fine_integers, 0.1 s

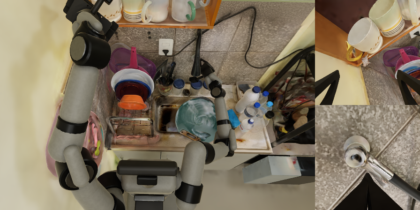R 677 -270 338, 97 24 -9, -10 66 74, 0. L 403 168 822, 89 6 -45, -25 -76 -60, 89. Camera -105 -28 1190, 48 1 -88, 3 -100 1
67655,-26971,33778,5063,16526,8184,0,40289,16775,82175,-22456,7697,-13435,8932

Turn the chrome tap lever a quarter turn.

67702,-24499,33994,4940,16569,8153,0,40286,16783,82174,-22458,7696,-13437,8932
